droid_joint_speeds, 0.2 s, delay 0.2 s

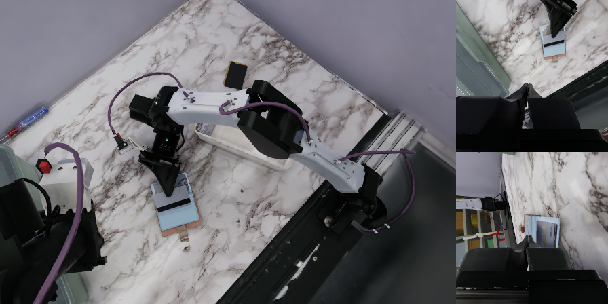R joints 24 147 118 -61 -66 -17, 353 15 43, -37 84 -40, 43 -23 -88, 0. L joints -25 98 108 -76 6 14, 320 152 243, 32 -26 -91, -64 -77 -1, 0. Camera 149 3 752, 21 -22 -95, -72 -69 0

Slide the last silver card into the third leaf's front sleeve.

[0.00, 0.00, 0.01, -0.01, 0.00, 0.00, 1.00, 0.00, 0.00, 0.00, 0.00, 0.00, 0.00, 1.00]
